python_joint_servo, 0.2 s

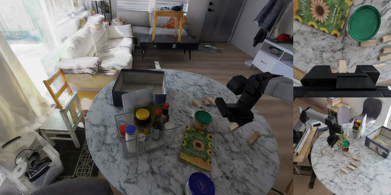R joints -18 136 127 -76 3 -71, 428 -189 95, 6 -7 -100, 79 -60 8, 23. Camera 370 455 587, 59 -51 -62, -63 -78 5
arm.servo_j([-0.309, 2.376, 2.213, -1.332, 0.048, -1.231])
arm.gripper.move(0.023)

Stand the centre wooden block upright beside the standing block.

arm.servo_j([-0.212, 2.305, 2.048, -1.351, 0.306, -1.282])
arm.gripper.move(0.017)
